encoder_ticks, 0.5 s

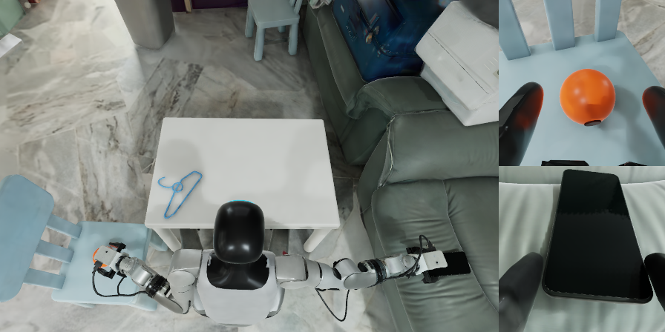R joints -9 -66 -59 62 38 27 -10, 77 -636 475, 12 -87 -48, -99 -14 1, 78. L joints 8 4 65 -19 -31 40 15, 59 474 412, 27 84 -48, 95 -31 -1, 78. Camera -141 -17 1464, 49 0 -87, 5 -100 2
1943,1301,1374,2753,2481,2354,1932,78,2138,2095,2790,1827,1695,2509,2220,78

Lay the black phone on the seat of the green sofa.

1959,1296,1359,2715,2495,2391,1915,78,2138,2095,2790,1827,1695,2509,2220,78
